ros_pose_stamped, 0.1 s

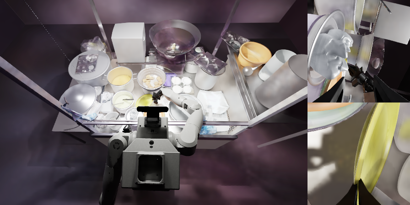R 643 31 120, -1 56 -83, 15 82 55, 2. L 277 271 210, 99 0 -15, 15 17 97, 38. Camera -197 -31 1553, 49 3 -87, 2 -100 -2
right_pose: {position: {x: 0.6434, y: 0.0311, z: 0.1202}, orientation: {x: -0.071, y: -0.954, z: -0.291, w: 0.029}}
right_gripper: {position: 0.0020}
left_pose: {position: {x: 0.2766, y: 0.2706, z: 0.2104}, orientation: {x: 0.488, y: 0.580, z: 0.419, w: 0.499}}
left_gripper: {position: 0.0378}

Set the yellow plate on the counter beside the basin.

right_pose: {position: {x: 0.6455, y: 0.0308, z: 0.1138}, orientation: {x: -0.064, y: -0.954, z: -0.292, w: 0.026}}
right_gripper: {position: 0.0000}
left_pose: {position: {x: 0.2767, y: 0.2704, z: 0.2104}, orientation: {x: 0.488, y: 0.580, z: 0.420, w: 0.499}}
left_gripper: {position: 0.0382}
